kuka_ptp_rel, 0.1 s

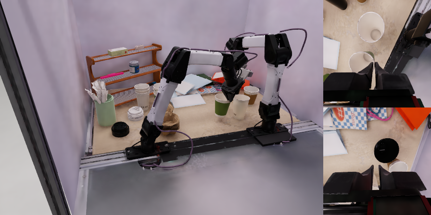R joints 4 94 81 -53 6 6, 359 -290 154, 39 -8 -92, -7 -100 5, 15. L joints -77 114 103 -47 -7 -3, 131 -156 154, 24 -48 -84, -94 -34 -7, 5. Camera -779 419 675, 85 -20 -49, -23 -97 -1

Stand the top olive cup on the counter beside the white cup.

R: PTP_REL {A1 -0.04, A2 0.03, A3 0.21, A4 -0.02, A5 -0.08, A6 0.00}
R: GRIP(14.5)
L: PTP_REL {A1 0.15, A2 -0.23, A3 -0.27, A4 0.11, A5 0.24, A6 0.01}
L: GRIP(1.9)
